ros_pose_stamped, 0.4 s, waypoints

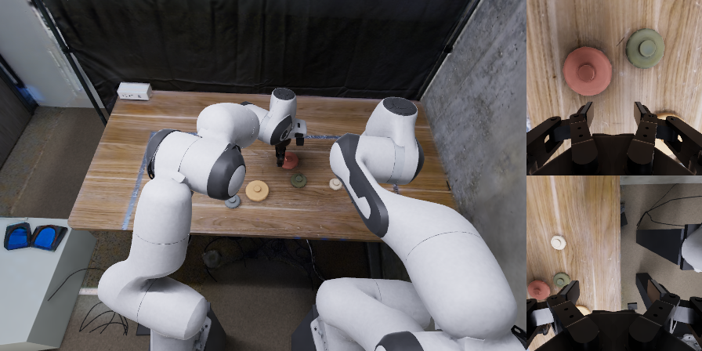R 327 -257 316, 0 3 -100, -100 3 0, 85. L 592 -59 89, -2 -2 -100, -100 -1 2, 51. Camera -157 15 1114, 54 -1 -84, 2 -100 2
right_pose: {position: {x: 0.3265, y: -0.2574, z: 0.3164}, orientation: {x: -0.696, y: 0.718, z: 0.011, w: 0.010}}
right_gripper: {position: 0.0849}
left_pose: {position: {x: 0.5916, y: -0.0591, z: 0.0888}, orientation: {x: 0.710, y: -0.704, z: 0.001, w: 0.014}}
left_gripper: {position: 0.0515}

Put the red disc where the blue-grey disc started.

left_pose: {position: {x: 0.6359, y: -0.0998, z: 0.0539}, orientation: {x: 0.713, y: -0.701, z: -0.001, w: 0.003}}
